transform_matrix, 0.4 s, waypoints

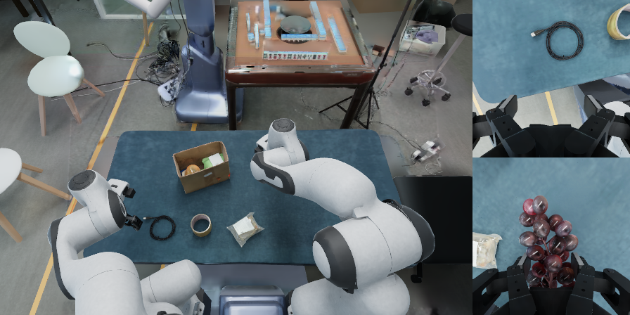R 470 -113 201, 3 -1 -100, 69 -73 3, 51. L 229 431 249, 0 1 -100, -22 -97 -1, 85. Camera -101 7 1182, 56 4 -83, 3 -100 -2
right matrix: 0.726 0.687 0.026 0.470 0.688 -0.726 -0.015 -0.113 0.009 0.029 -1.000 0.201; gripper: 0.051
left matrix: 0.975 -0.224 -0.002 0.229 -0.224 -0.975 0.007 0.431 -0.004 -0.007 -1.000 0.249; gripper: 0.085

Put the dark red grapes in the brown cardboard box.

right matrix: 0.537 0.843 0.000 0.547 0.843 -0.537 0.000 0.049 0.000 0.001 -1.000 0.222; gripper: 0.011
left matrix: 0.975 -0.224 -0.001 0.229 -0.224 -0.974 0.008 0.431 -0.003 -0.008 -1.000 0.249
